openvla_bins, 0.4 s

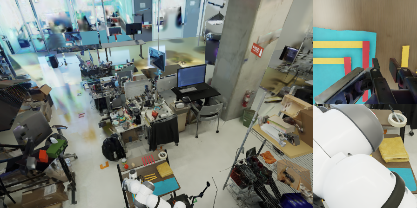R -254 998 2048, 0 80 60, -35 -56 75, 23. Camera 2040, 0 -82 -57

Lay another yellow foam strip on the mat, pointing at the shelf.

141 111 159 128 122 125 65
